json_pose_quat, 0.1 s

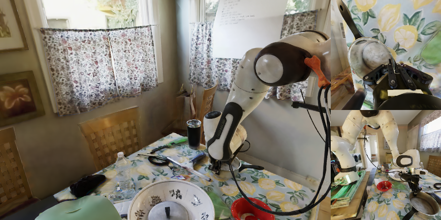R 542 -222 39, 1 -21 -98, -1 98 -21, 9. Camera 160 553 707, 63 -69 -36, -75 -66 -6
{"arm": {"position": [0.542, -0.222, 0.039], "rotation": [0.005, -0.004, 0.995, -0.104], "gripper": 0.009}}

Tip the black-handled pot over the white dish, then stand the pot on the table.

{"arm": {"position": [0.539, -0.221, 0.042], "rotation": [0.001, -0.004, 0.995, -0.103], "gripper": 0.032}}
